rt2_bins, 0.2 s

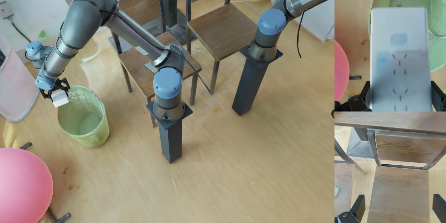R 370 -352 566, 45 1 -89, 3 -100 0, 88. L 440 700 70, -29 8 -95, -11 -99 -5, 75. Camera -583 668 1289, 44 -27 -86, -57 -82 -4

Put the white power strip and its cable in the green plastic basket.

0 128 128 128 128 128 128 0 120 117 110 122 126 175 155
